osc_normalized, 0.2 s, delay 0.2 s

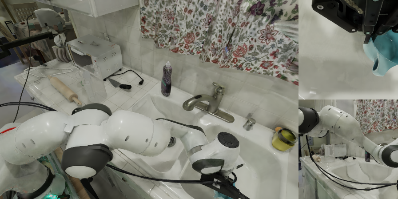R 568 -562 -102, 2 -18 -98, 26 -95 18, 4. Camera 187 -490 687, 51 50 -70, 70 -72 0

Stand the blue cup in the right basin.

[0.000, -0.002, -0.032, -0.003, -0.002, -0.001, 1.00]
